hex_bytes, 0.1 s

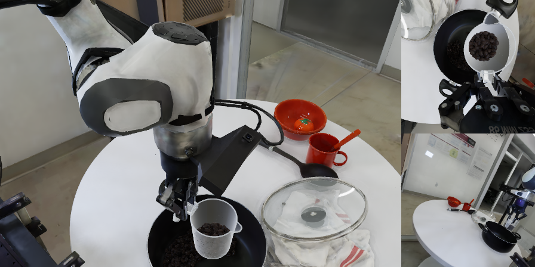R -28 522 420, 0 100 0, -52 0 -85, 25. Camera 737, 0 63 77, 100 0 0

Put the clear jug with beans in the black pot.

8068018DA800800800FEB
